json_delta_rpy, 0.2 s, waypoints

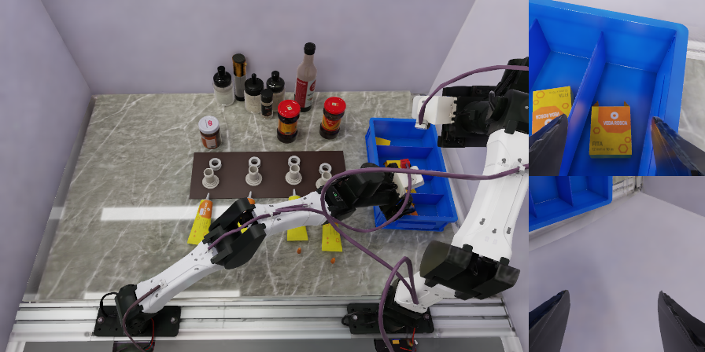R 330 -412 365, 67 14 -73, 74 -2 68, 61. L 277 -376 109, 18 -96 -21, -98 -19 0, 62. Camera -181 1 957, 53 -1 -85, -1 -100 0

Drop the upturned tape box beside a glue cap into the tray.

{"right": {"position": {"x": -0.3, "y": 0.0, "z": -0.3}, "rotation": {"roll": 0.1, "pitch": 0.1, "yaw": 0.0}, "grip": 0.75}, "left": {"position": {"x": -3.6, "y": 9.0, "z": 19.1}, "rotation": {"roll": 0.7, "pitch": 0.5, "yaw": -0.5}, "grip": 0.74}}
